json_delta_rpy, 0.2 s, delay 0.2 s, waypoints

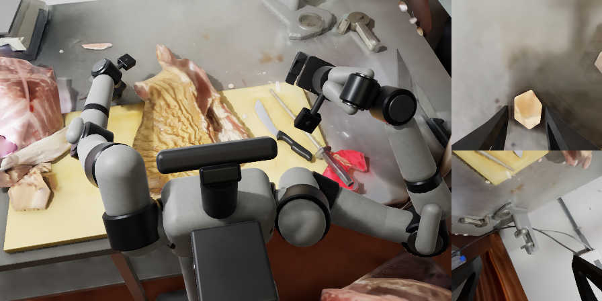R 278 -245 378, 78 1 -63, 29 88 38, 89. L 655 252 18, 39 -6 -92, -70 -66 -26, 36. Camera -364 48 1040, 58 -9 -81, -16 -99 0

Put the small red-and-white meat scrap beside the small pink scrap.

{"right": {"position": {"x": 0.1, "y": -0.2, "z": 0.0}}, "left": {"position": {"x": -0.8, "y": -1.8, "z": 8.8}, "rotation": {"roll": -0.3, "pitch": -0.2, "yaw": -0.3}, "grip": 0.41}}
